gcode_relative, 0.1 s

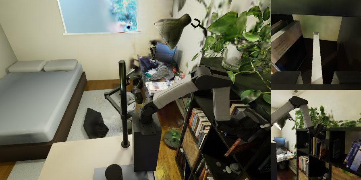R 527 -93 197, 89 23 -40, 23 -97 -5, 15. Camera -106 -556 838, 7 83 -56, 100 -9 0

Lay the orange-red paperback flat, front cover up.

G91 G1 X-8.1 Y0.2 Z1.3 A-0.4 B2.4 C0.2 S10.6
